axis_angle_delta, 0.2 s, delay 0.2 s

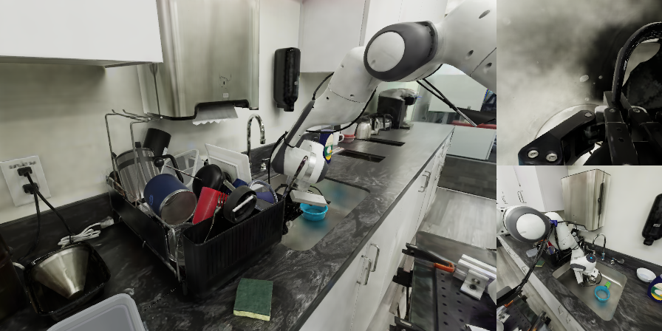R 608 -166 -113, 20 24 -95, 60 73 32, 6. Camera 246 562 428, 55 -77 -34, -82 -58 -1

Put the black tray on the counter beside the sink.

position: -0.6 -0.4 4.5; rotation: 0.72 0.69 0.07 0.5; gripper: 0.0
